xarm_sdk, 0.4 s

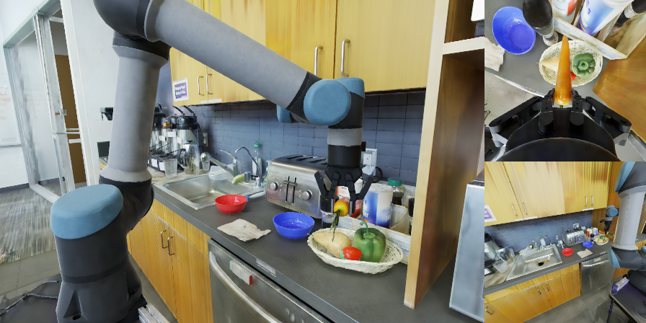R 508 -225 181, 1 -1 -100, 41 -91 1, 32. Camera -55 -538 416, 61 77 -19, 78 -63 -2
arm.set_servo_cartesian([507.8, -224.8, 180.6, 179.4, -0.2, 24.3])
arm.set_gripper_position(323)

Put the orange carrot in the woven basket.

arm.set_servo_cartesian([519.0, -228.2, 143.5, 179.8, 0.0, 24.4])
arm.set_gripper_position(0)
